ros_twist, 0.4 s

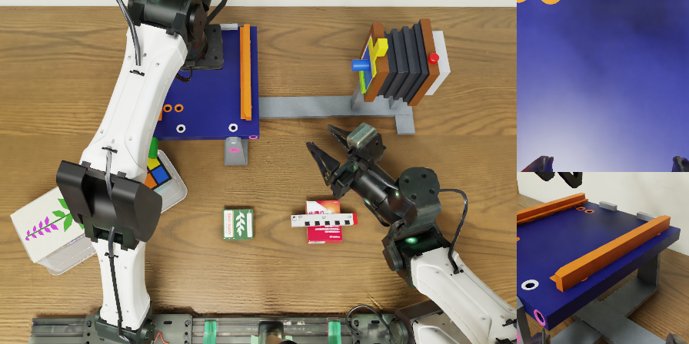R 316 -84 211, 74 66 -9, 67 -74 0, 44. L 471 138 219, 37 3 -93, 7 -100 0, 44. Camera 22 31 890, 33 -1 -94, 0 -100 1

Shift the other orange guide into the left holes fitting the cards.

right_twist: {linear: {x: 0.000, y: 0.000, z: 0.000}, angular: {x: 0.00, y: 0.00, z: 0.00}}
right_gripper: {position: 0.044}
left_twist: {linear: {x: -0.015, y: 0.131, z: 0.019}, angular: {x: 0.01, y: 0.20, z: 0.00}}
left_gripper: {position: 0.044}
